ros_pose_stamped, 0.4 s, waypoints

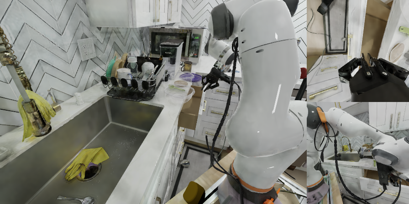R 508 -399 -17, 33 25 -91, 69 59 41, 19. Camera -62 405 425, 72 -48 -51, -55 -83 0
pose: {position: {x: 0.5084, y: -0.3995, z: -0.0171}, orientation: {x: 0.413, y: 0.886, z: 0.187, w: 0.097}}
gripper: {position: 0.0189}

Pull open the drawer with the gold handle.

pose: {position: {x: 0.5204, y: -0.3808, z: -0.0705}, orientation: {x: 0.414, y: 0.905, z: 0.093, w: 0.041}}
gripper: {position: 0.0145}
